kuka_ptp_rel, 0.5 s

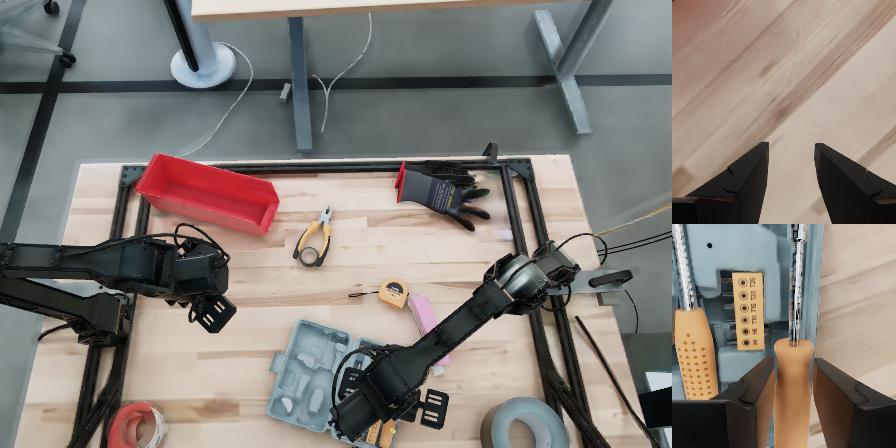R joints 29 134 116 -77 -7 143, -224 -82 60, -7 -13 -99, -41 -90 15, 18. L joints -4 66 52 -63 -12 -43, 17 241 138, 19 -24 -95, -77 -64 1, 27. Camera -323 53 1052, 44 -7 -89, -14 -99 1

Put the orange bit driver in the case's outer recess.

R: PTP_REL {A1 -0.25, A2 0.17, A3 -2.18, A4 2.16, A5 -0.04, A6 -0.16}
R: GRIP(0.0)
L: GRIP(27.9)
